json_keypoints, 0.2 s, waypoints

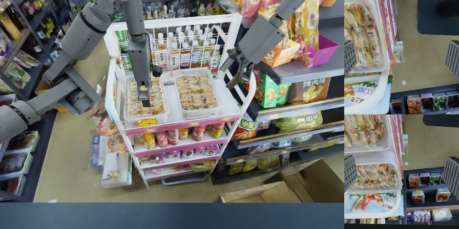R 505 -187 296, -3 42 -91, -100 -5 0, 81. L 449 79 268, -1 0 -100, -100 -4 1, 81. Base. Head 0 52. Camera 56 -6 666, 62 0 -79, 0 -100 0
{"right": {"points": [507.9, -237.6, 404.8, 555.1, -184.3, 295.9, 454.6, -189.3, 296.4]}, "left": {"points": [449.7, 79.0, 387.8, 398.5, 76.9, 268.2, 499.0, 81.2, 267.4]}, "base": [0.0, 0.0, 0.000], "head": [0.000, 0.902]}

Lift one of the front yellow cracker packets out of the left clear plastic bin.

{"right": {"points": [507.9, -237.6, 404.8, 555.1, -184.3, 295.9, 454.6, -189.3, 296.3]}, "left": {"points": [449.7, 79.0, 387.8, 398.4, 76.9, 268.2, 498.9, 81.1, 267.4]}, "base": [7.9, -6.2, 0.009], "head": [0.000, 0.901]}
